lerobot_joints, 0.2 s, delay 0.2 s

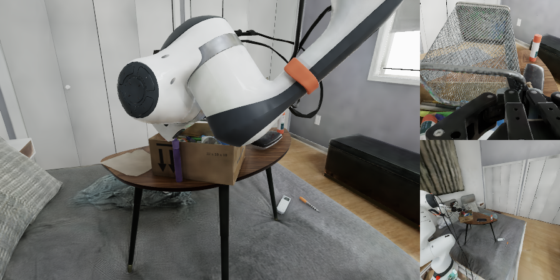R joints 66 22 -17 -106 -68 94 -57, 553 284 187, 64 -74 -22, -75 -66 5, 6. Camera 36 612 292, 82 -49 -31, -52 -85 -3
{"j1.pos": 66.1, "j2.pos": 22.1, "j3.pos": -16.6, "j4.pos": -106.2, "j5.pos": -68.2, "j6.pos": 93.7, "j7.pos": -56.5, "grip.pos": 7}

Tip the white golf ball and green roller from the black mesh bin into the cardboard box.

{"j1.pos": 66.8, "j2.pos": 22.2, "j3.pos": -17.3, "j4.pos": -106.5, "j5.pos": -68.3, "j6.pos": 93.7, "j7.pos": -57.0, "grip.pos": 0}
